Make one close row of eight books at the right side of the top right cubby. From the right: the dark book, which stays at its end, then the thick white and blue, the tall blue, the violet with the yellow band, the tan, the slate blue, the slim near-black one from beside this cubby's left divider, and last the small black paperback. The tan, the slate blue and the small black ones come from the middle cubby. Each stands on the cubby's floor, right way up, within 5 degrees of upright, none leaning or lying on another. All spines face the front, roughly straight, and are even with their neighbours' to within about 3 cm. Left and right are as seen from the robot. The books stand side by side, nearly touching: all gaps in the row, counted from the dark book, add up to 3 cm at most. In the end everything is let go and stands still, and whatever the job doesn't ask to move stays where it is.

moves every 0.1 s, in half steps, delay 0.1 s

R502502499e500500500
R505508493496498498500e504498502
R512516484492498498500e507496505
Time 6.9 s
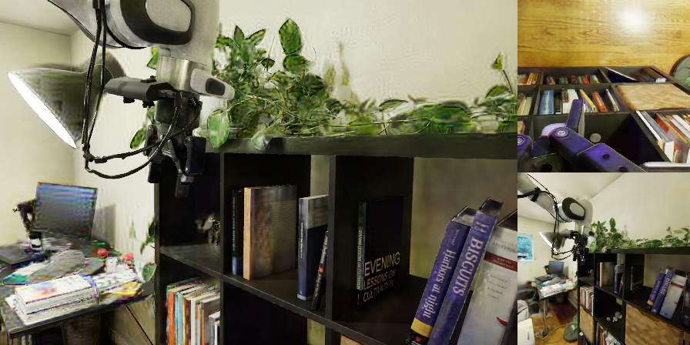C504 R459523399482598506429483569088e397445301

R522526471485496495500e514494508
R532538460479494491500e520492511
R543548450473492490500e528490516
R549554441469490490500e537488520
R555558431464488491500e544486523
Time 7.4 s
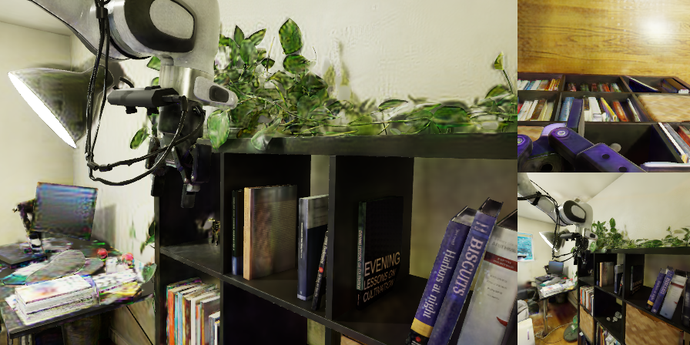C504 R464528393487599496427493568088e398445302

R561560425461484488500e549484525
R564562419455482487500e552484530
R569560411453480486500e554486533
R573558407449478483500e556486537
R580552403446476483500e556486541
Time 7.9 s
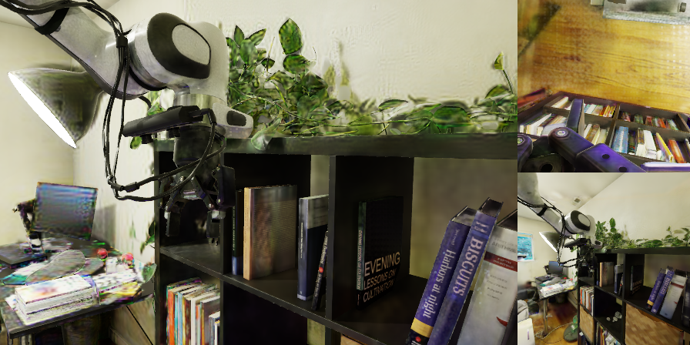C504 R476540378499595470420517558088e405442307

R585546404443474482500e558488545
R589538407441470479500e559490549
R596530410439468478500e558492552
R598522418438464476500e557494555
R601514427438462476500e557496559
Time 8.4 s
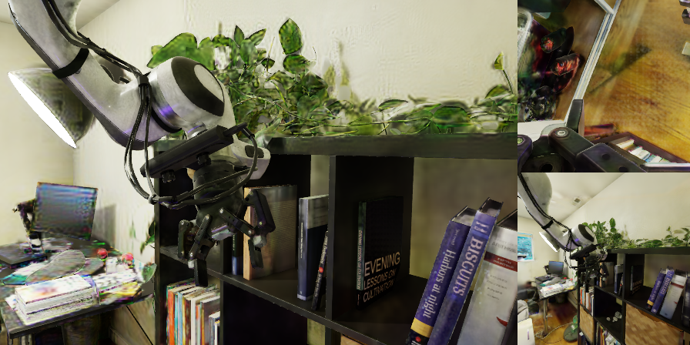C504 R493547359520578441415544530088e414441314

R604508437439458475500e554498561
R605500450439456475500e552500565
R604494465439454475500e550504566
R602490480439450475500e547506570
R598490498441448474500e547508572
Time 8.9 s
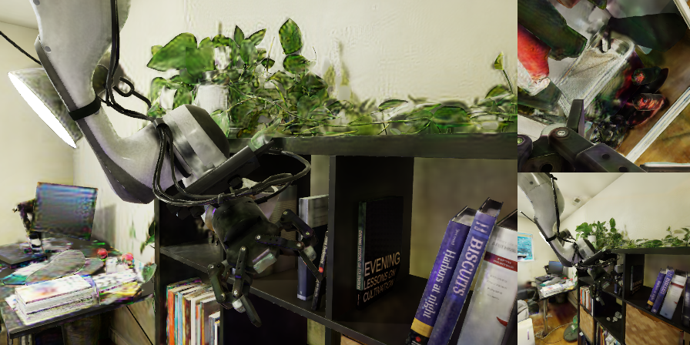C504 R513548348549547427421559484088e422440324

R594490515442444476500e541512575
R587492530444442475500e539514575
R579494544446442478500e535516577
R570500557448440479500e534518575
R560506564451440482500e531520572
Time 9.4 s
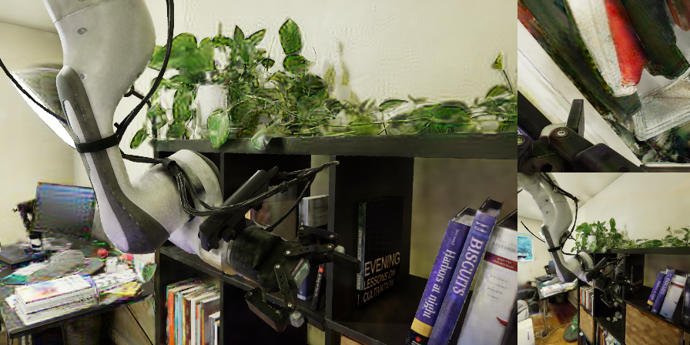C504 R530546352580513441444553437088e429442335

R550512570453440483500e525522571
R538518577457440486500e521522571
R524522585460440486500e515524570
R511528591462442487500e512524569
R502534587464444491500e510526566
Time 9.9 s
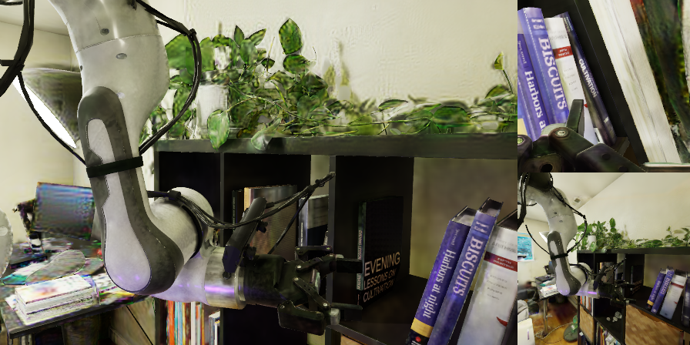C504 R539549366597495475478533408088e433445346

R494540582468446493500e508526562
R489542576471448494500e506526559
R480542569474450494500e503524554
R476542562476454495500e501524550
R474540555480460498500e500522544
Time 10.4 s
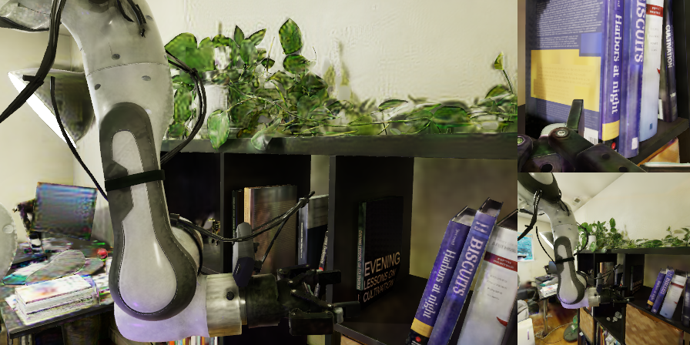C504 R538556381599492509510512401088e435449355

R473536548483464498500e498520540
R475532540486468499500e497516534
R476526530490472499500e496514530
R480520521493478500500e496512525
R485512514497484499500e495510519
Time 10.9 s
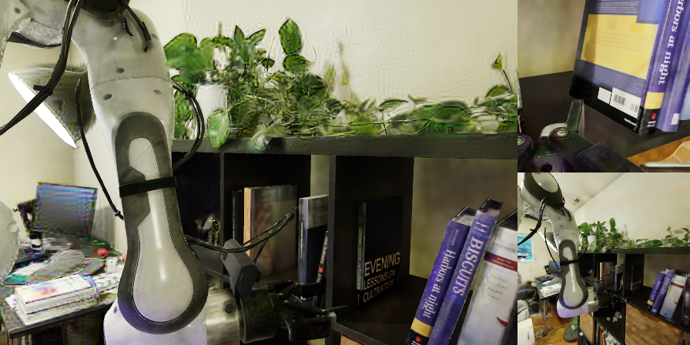C504 R534563390595495529530501404088e436452361

R488506507499490498500e496506514
R490502503501492497500
R494500501502494499500
R494498501502494499500
R496498500503494498500
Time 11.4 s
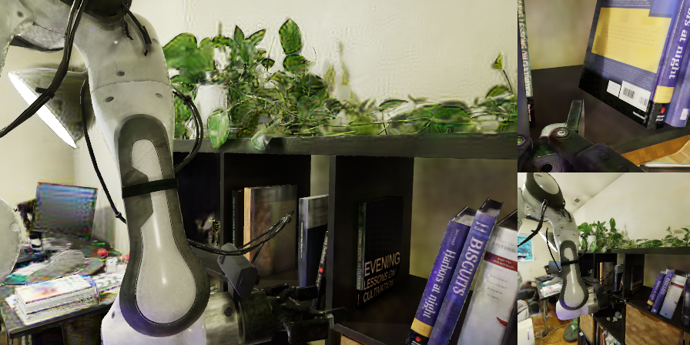C504 R533565391594496533533499406088e436452362

R495498499
R496498498
R496500498
hold
hold
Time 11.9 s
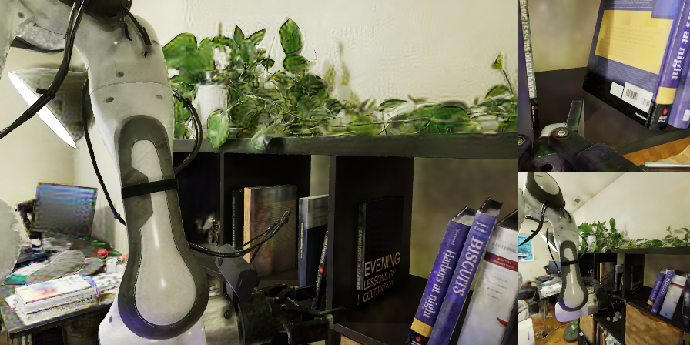C504 R533564391594495535535500406088e436453362

hold
hold
hold
hold
R517506506506502506460
R533510513510502510460
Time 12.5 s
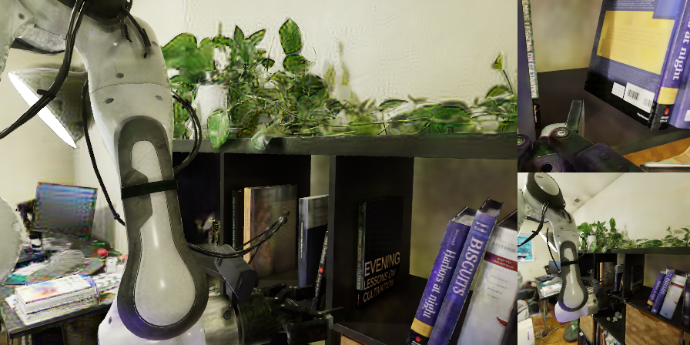C504 R533564391593494535535501406088e436453363

R559518526522502517460
R581526536527502523460
R578526531524502521460
R586530533525500523460e522530534
R587534535527500526467e523534540
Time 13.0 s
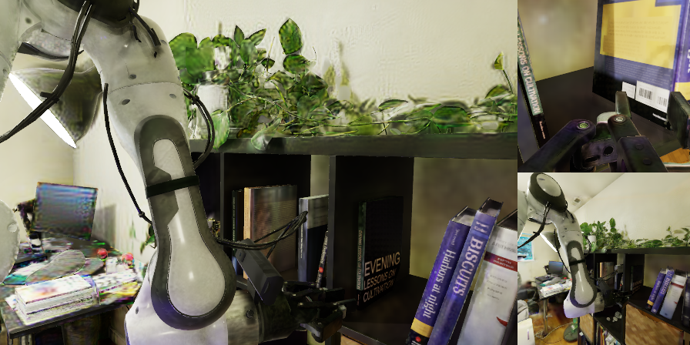C504 R541566395594498535535517408024e438455365

R575532533522500522484
R579532537525500523492
R583534540527498523500
R575532533525498523500
R579532537521500520500
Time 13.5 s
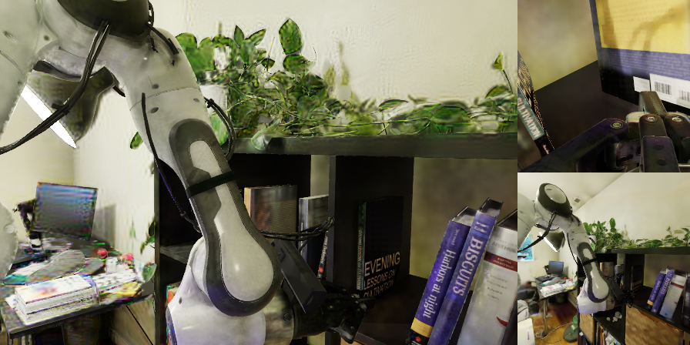C504 R554570401593504537533537413000e441460370

R582532545517500518500e531546537
R578532550515500517500e526548541
R583532558511500515500
R586534561507500512500
R580530553506502510500
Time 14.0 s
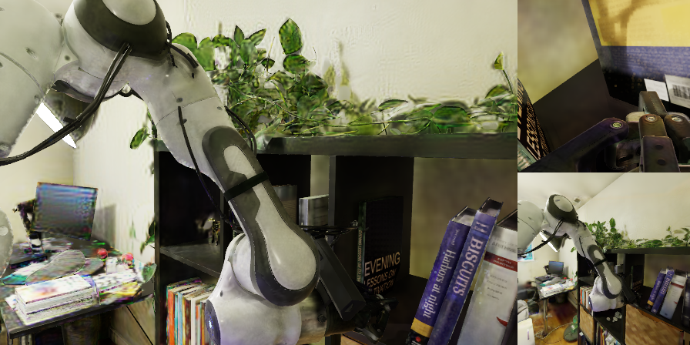C504 R566573408592508539530549418000e445466375

R576530548505502509500
R571530547503502510500e528556532
R552524534503502510500e520542526
R535518524502502508500
R534506499502504503500
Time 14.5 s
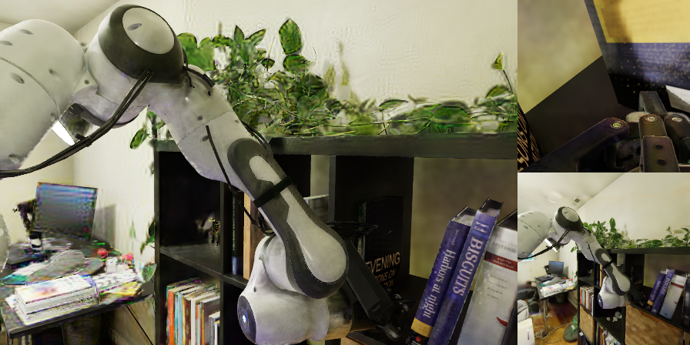C504 R577577416591510539529552419000e449474381

R537496476501508502500
R548486456501512502500
R557480444501514502500
R568476430500516500500e517510497
R579472417499518498500e520514498
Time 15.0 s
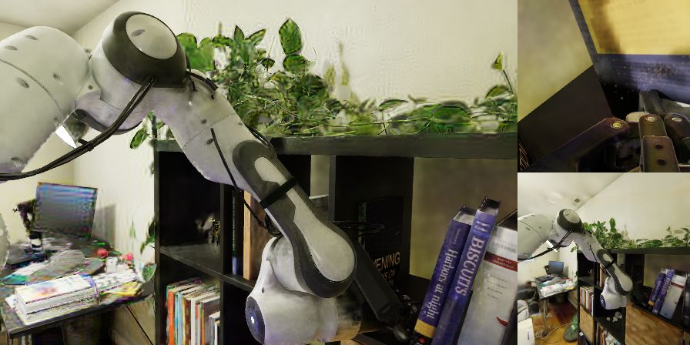C504 R581576413592509538528552419000e450476382

R579474417499518498500
R500500500500500500500
R500500500
hold
hold
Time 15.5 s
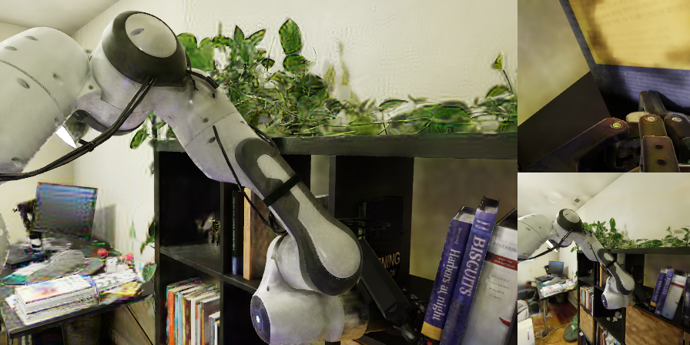C504 R583575412592509537528552419000e451476382

R519494477500504500500
R539488456500508500500
R560482435500512500500
R560482435500512500500
R578478415499516498500e522518499
R595472396497522499500e530524499
R597472395497522499500
R596474398496522498500
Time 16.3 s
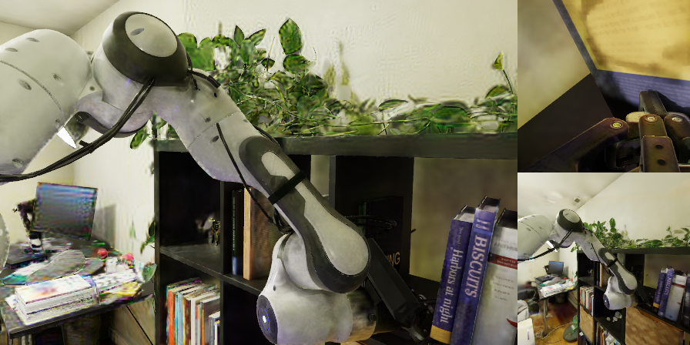C504 R586574408593509536526551418000e451477382

R593476402495522496500
R592476400495524496500
R595476396494524494500e533538504
R500500500500500500500
R500500500
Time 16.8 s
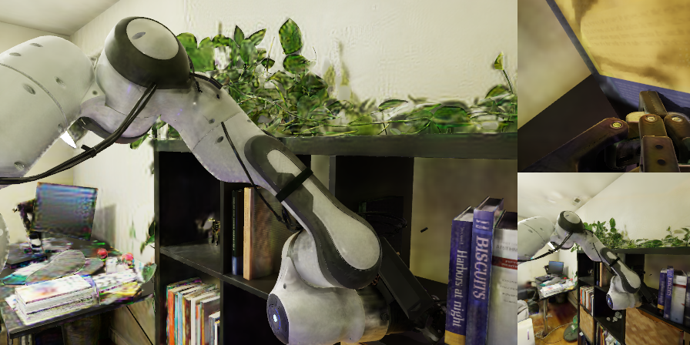C504 R590573405593510535526549417000e452479383

R493500504
R493502504
R494502501
R496500498e507490489
R498500497e507490489
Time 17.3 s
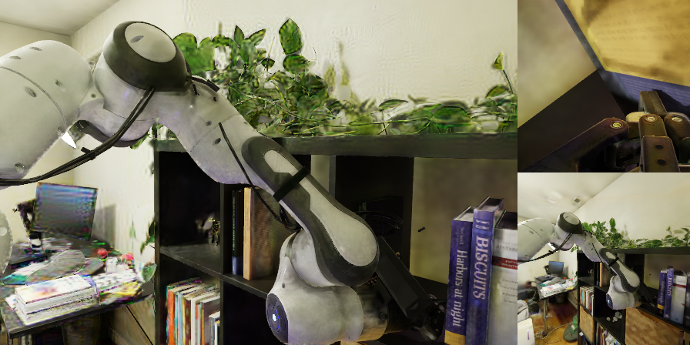C504 R589573406593510536527549417000e451480384

R499500494
R500500496
R500498496
R500496496
R499494498
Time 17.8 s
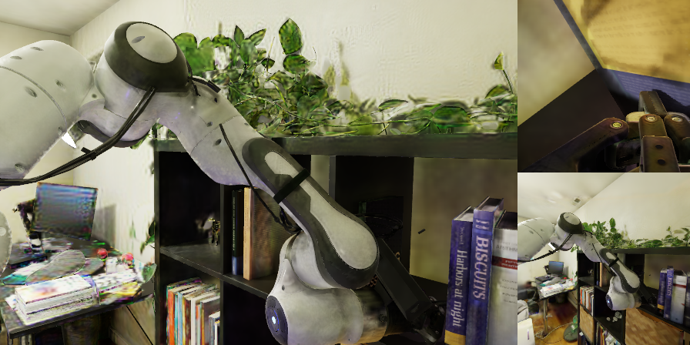C504 R589574406593510536527549417000e451480384

R499492498
R498490501
R498490501
R499494498
R498498497
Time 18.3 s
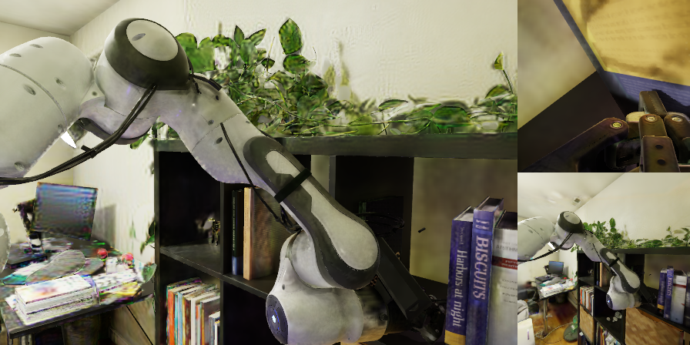C504 R589573406593509536527550417000e452479383

R497504495
R498506497
R499504498
hold
hold
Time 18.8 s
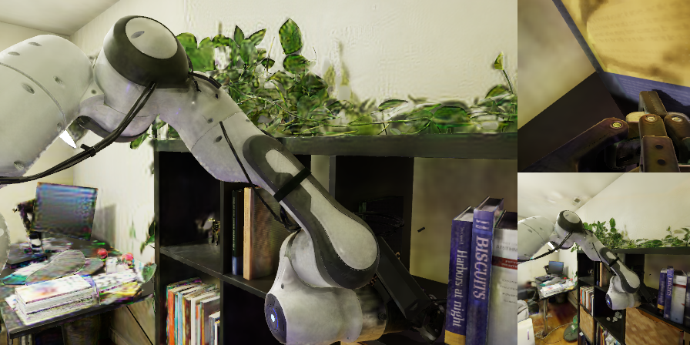C504 R589573406593509535526550417000e452478382

hold
R507500508497502499500
R513500518495504499500
R526500533492506498500
R537500548490506499500
R540502549490504499500e502548531
R541508543490502499500e503554533
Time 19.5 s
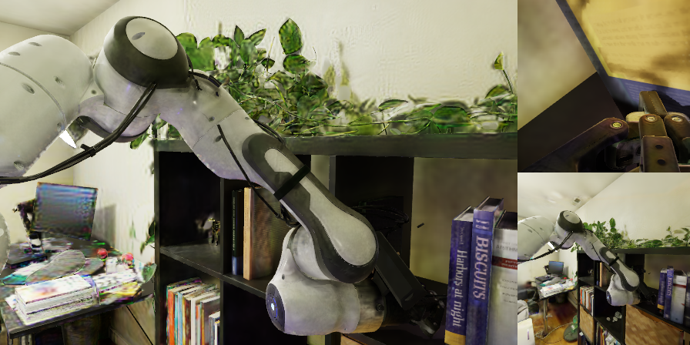C504 R591571409595511531523547415000e452478383

R553510508489504497500
R567510475488508495500
R576508456489510493500
R500500500500500500500
hold
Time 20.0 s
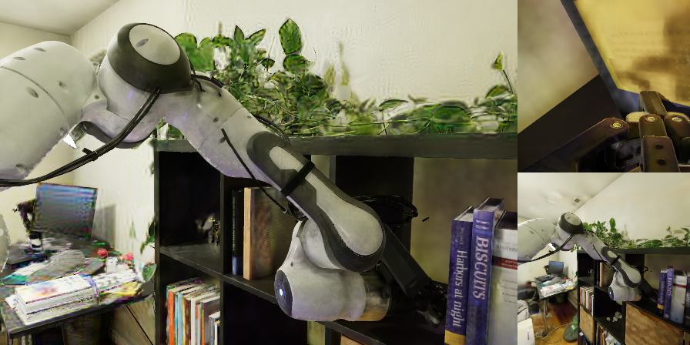C504 R595570411595512528520543412000e452480384

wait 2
R488500491498498497500
R478500483494496494500
R457498465488488486500
R436494454480482482500
R443492461481484483500
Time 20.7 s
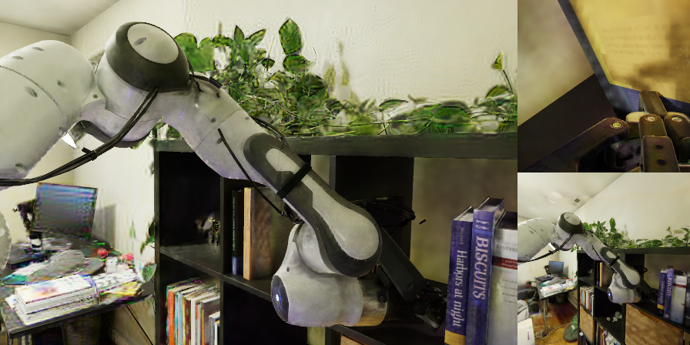C504 R592571408595510529522541411000e451480384

R435490459483482482500e449492520
R430482462483478480500e445498525
R427480462483476480500
R421484456484474477500
R420488454485472479500e434548554
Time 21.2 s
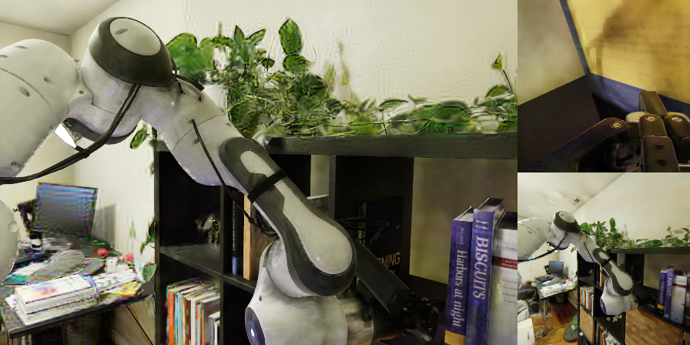C504 R581570397594502534532528410000e444478387

R427490457487472478500e435566563
R428492456487468478540
R433496460486466476540
R443498461487466478540e458626571
R453500463489468481540e464638569
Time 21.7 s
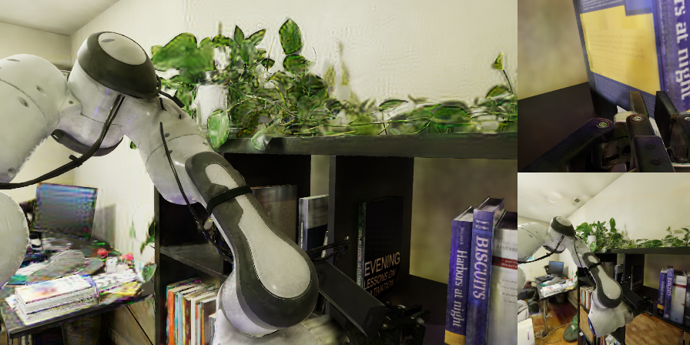C504 R567567385589492544545517412020e437483392

R462498471490472483527
R469496483491474484514
R474496492493476488500e464636549
R479496496496478489500e460632542
R483498503496480493500
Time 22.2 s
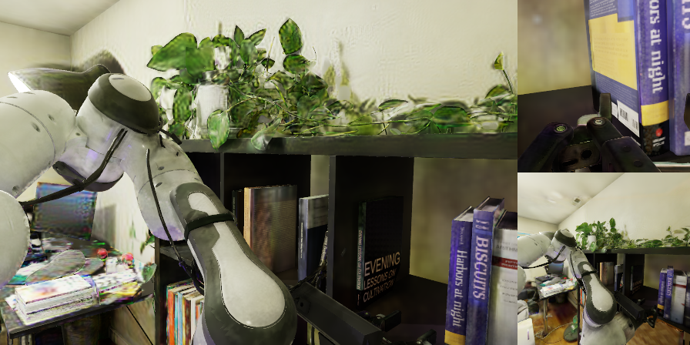C504 R561567376584485553554509416053e435498399

R482500508494480494500
R483500507494482494500e459616526
R485498502497482495500e464610521
R483500503497482495500
R483504507495482496500
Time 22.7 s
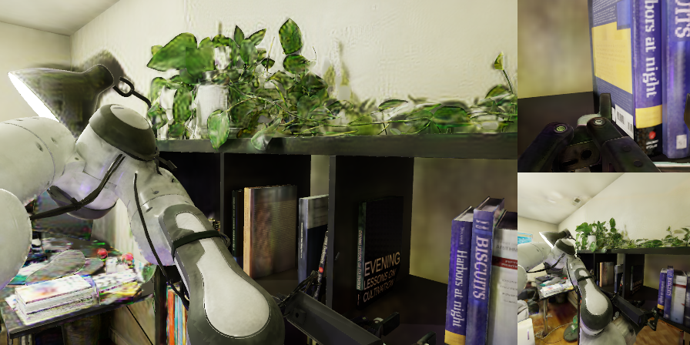C504 R559566374581482556557506418053e432509402

R487506510495484499500
R489506513497486499500e481562507
R492502514498488501500e481552507
R491502517498488501500
R491504517498488501500
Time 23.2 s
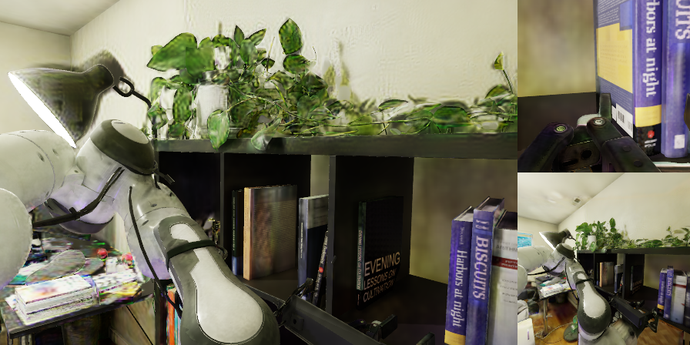C504 R558566373579481558560504420053e430515404

R494504513497490502500
R499504505497492502500
hold
R503500498
R505500497
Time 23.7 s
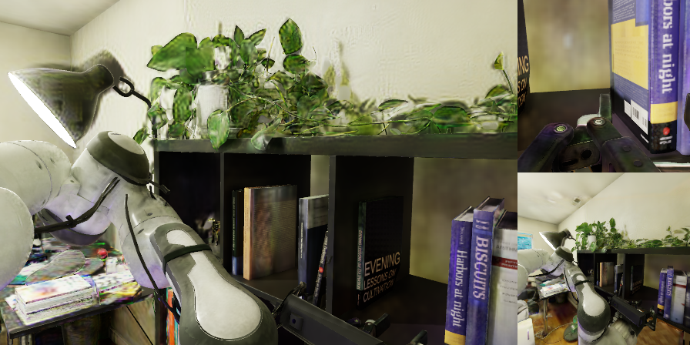C504 R556567375576483562564504423053e428520404

R504500500
R505498501
R503498501
hold
hold
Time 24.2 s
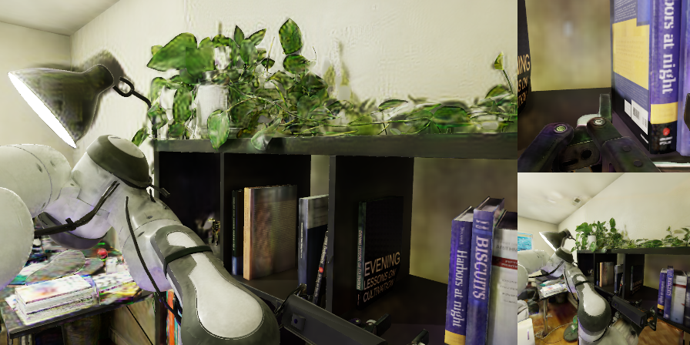C504 R557567375576483563564504424053e427522404

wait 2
R510502506503506505460
R518504515504508511460
R534506538509514523460
R544508560512518532463e455438503
R551508577517522541479e452424500
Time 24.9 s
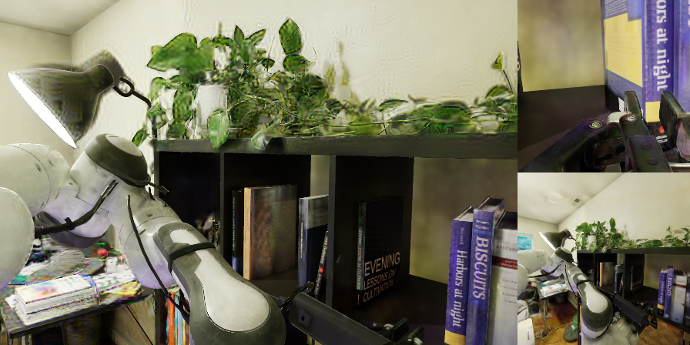C504 R560568376579485559561508421017e426520404

R552508585519522545486
R534508566515516533500
R539508559515514530500e494446494
R549512552515514530500e515452494
R551514551515512530500
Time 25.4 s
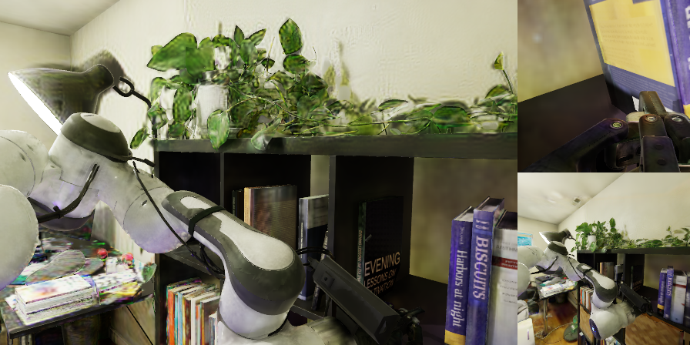C504 R569569389588497548547529417000e419513404

R559514563515510526500
R566512566517510525500e546464492
R573514566519512524500e558464489
R561508550514508520500
R560506551512508516500
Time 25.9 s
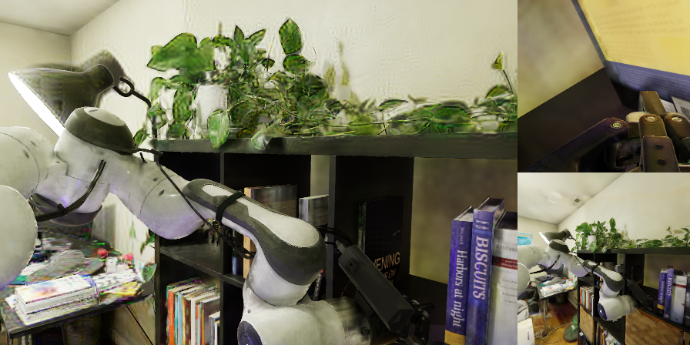C504 R579572400591504542536545418000e423510404

R556506544511506515500
R552508546511506515500
R538508538508504514500
R533510534504504511500e534486492
R528508528503502510500e528490493
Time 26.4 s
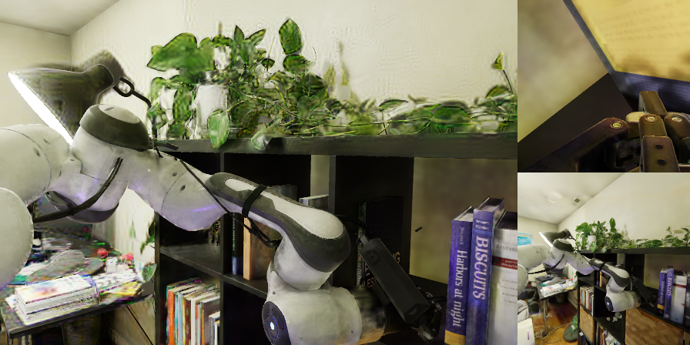C504 R588572408592506538529553420000e430509403

R523508528501502509500
R521508525500500507500
R519510521500500507500
R517510518500500507500
R518512511499502505500
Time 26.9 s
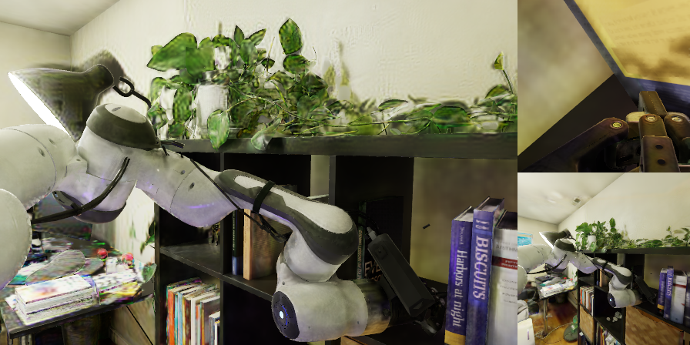C504 R592571412593507537527556422000e434509402

R519512505499506505500
R517512502498506504500
R513510502498504504500
R508508502
R504510502e504506500
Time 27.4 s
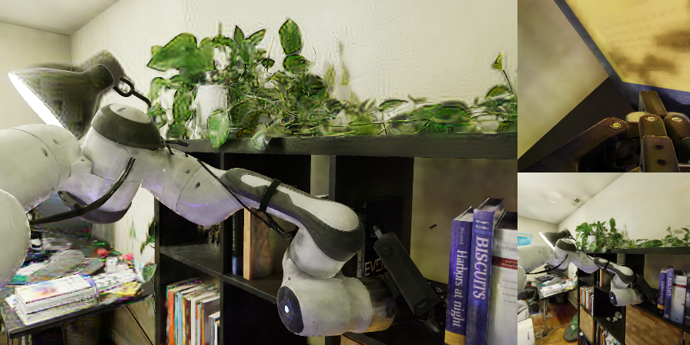C504 R595572412593509534524557421000e436509401

R502510503e503506501
R502510503
R502508503
R503506501
R503504501
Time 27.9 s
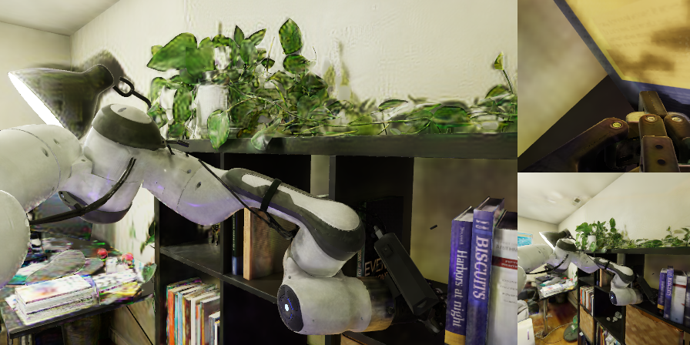C504 R595573412594510534523557421000e436509401

hold
hold
hold
hold
hold
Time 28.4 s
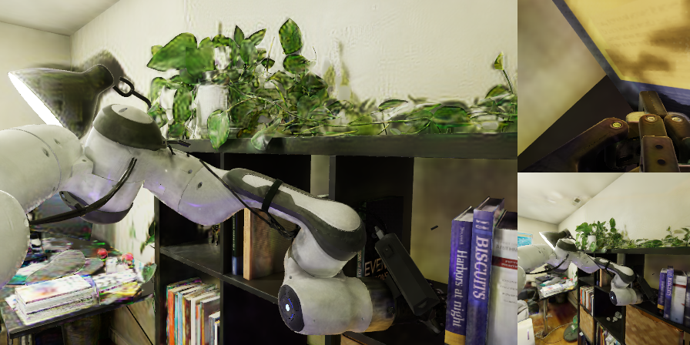C504 R595573412594510534522557421000e437509401

hold
hold
hold
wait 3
R521492476500508500500
R541486455499516498500
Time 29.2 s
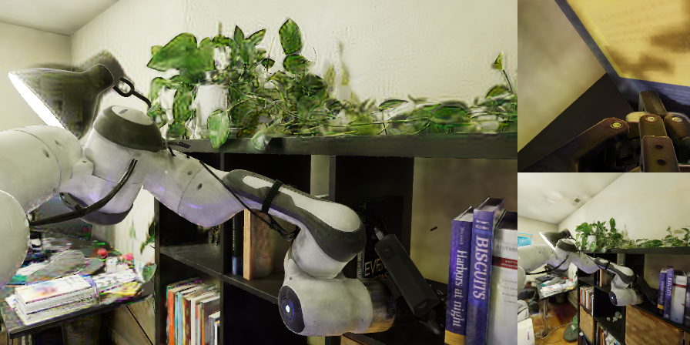C504 R595573412594510534523556420000e437510401

R557482439499520498500
R576476416499526498500
R594472395498530497500
R588474396500528496500e573502474
R579476394500524496500e568498474
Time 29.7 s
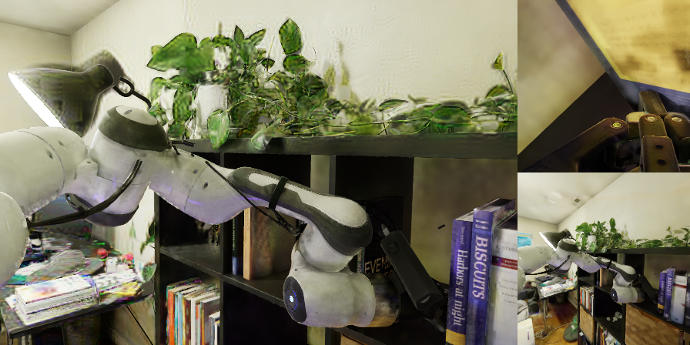C504 R599573411595512528516556419000e439510401

R500500500500500500500
R500500500
R494502506
R494500506
R494498506
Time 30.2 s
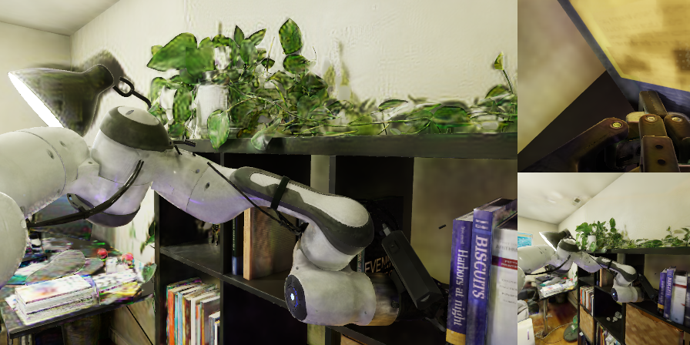C504 R599573412596512527516555418000e440510401

R496496505e494500501
R496496505e494500501
R496496505
R479492496501496497500
R462490490500490496500
R437486474495484491500
R417484456491480489500
R407484448489478488500
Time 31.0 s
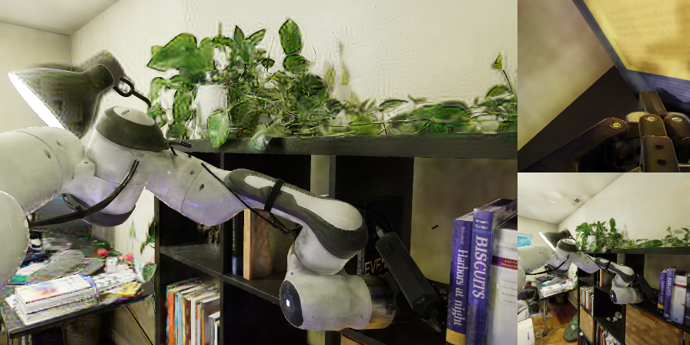C504 R596573412595510531521553418000e436510401

R404484438486478487500
R404484433483478487500
R408486429480480486500
R429490446483484491500
R434490446480482489500
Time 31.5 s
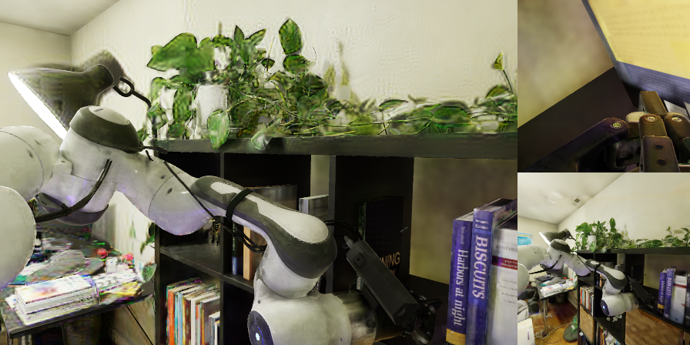C504 R581571401592503539534544417000e424511404

R434490446478480485500
R427488438477480481500
R424490429474478476540
R424492429477478472540
R432494435478480474540
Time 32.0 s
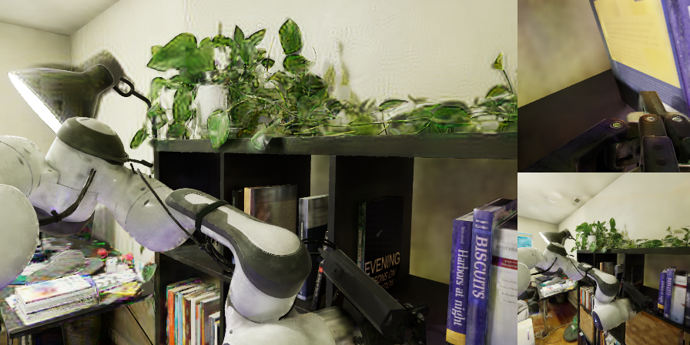C504 R570568390588498547546531416007e417516405

R442496444480482474540e488558500
R452496454482484478527e500542500
R459496461487486482514
R467496464490490487500
R473498469493492488500e521504500
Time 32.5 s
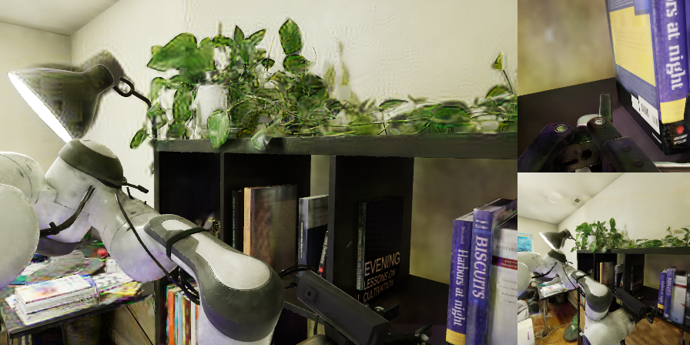C504 R562567381583489555556515419053e416524405

R479500475493492492500e522498499
R480502477496492493500
R481502476497494495500
R479502475497494495500
R477502476496494493500e522492499
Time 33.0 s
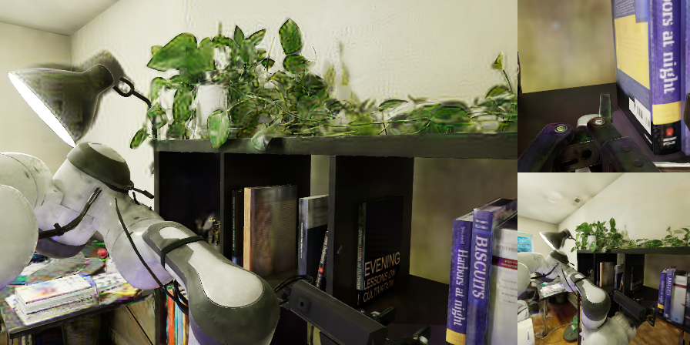C504 R559567378580486559560509420053e419525405

R480502482497494495500e522488499
R485502483
R489502485
R490502490
R488502495
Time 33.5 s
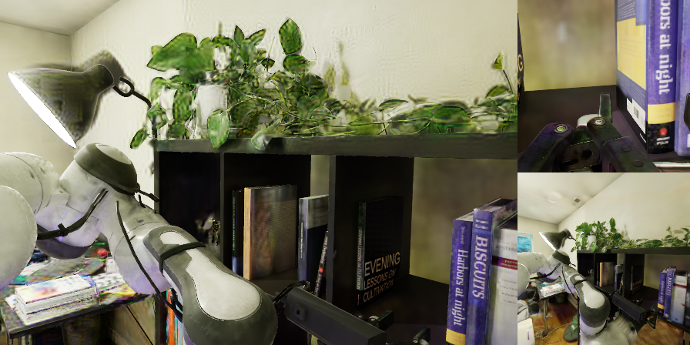C504 R558566376578485561562505422053e422526405

R488502495
R490502494
R493500492
R497498495
hold
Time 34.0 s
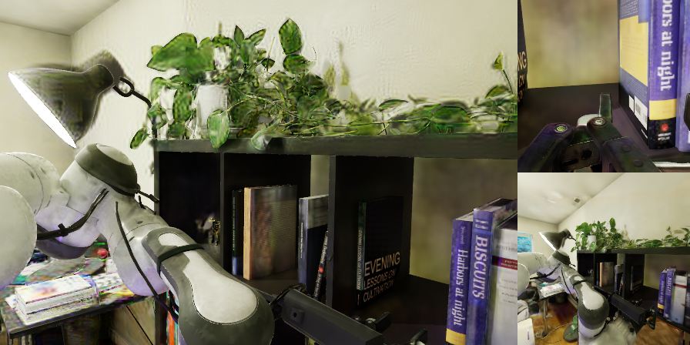C504 R557567375577485562563504422053e422526405

hold
hold
hold
hold
hold
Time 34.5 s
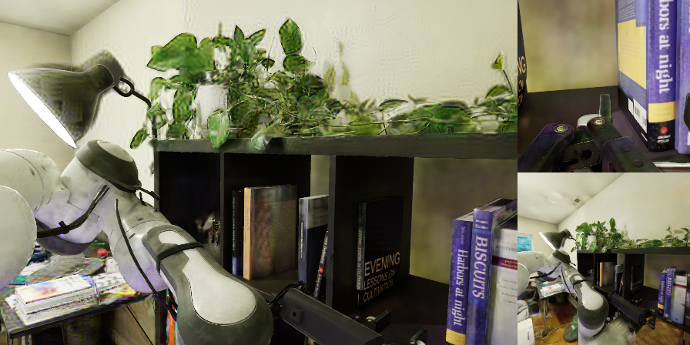C504 R557566375578484561562506422053e422524405

R500504500
R500504500
R501506502
R501504502
hold
hold
